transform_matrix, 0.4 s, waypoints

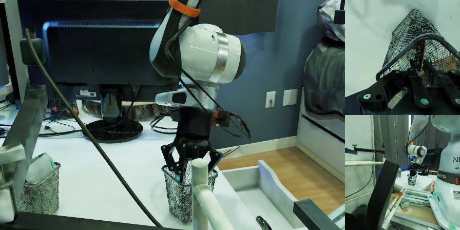R 319 245 79, -24 36 -90, -87 -49 3, 21. Camera -189 719 514, 71 -60 -36, -65 -76 0
matrix: 0.435 -0.869 -0.237 0.319 -0.793 -0.494 0.358 0.245 -0.428 0.032 -0.903 0.079; gripper: 0.021

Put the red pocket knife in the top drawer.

matrix: 0.438 -0.871 -0.223 0.322 -0.799 -0.491 0.347 0.244 -0.411 0.026 -0.911 0.073; gripper: 0.022
